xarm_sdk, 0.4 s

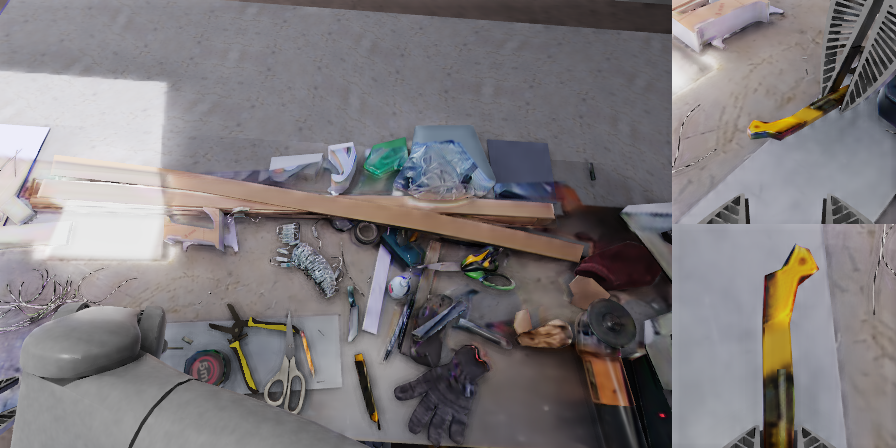R 447 269 83, 0 37 -93, 100 -1 0, 15. L 380 410 154, 48 -47 -74, -70 -72 0, 38. Camera 436 -53 706, 38 -4 -92, -1 -100 4
right.set_servo_cartesian([447.3, 269.3, 82.8, -179.8, -22.0, 89.4])
right.set_gripper_position(106)
left.set_servo_cartesian([380.1, 409.8, 154.1, -179.9, -42.0, -44.4])
left.set_gripper_position(268)

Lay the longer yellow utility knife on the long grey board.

right.set_servo_cartesian([445.1, 268.7, 46.1, -179.7, -21.8, 89.6])
right.set_gripper_position(0)
left.set_servo_cartesian([379.9, 409.9, 153.9, -179.9, -42.0, -44.4])
left.set_gripper_position(267)
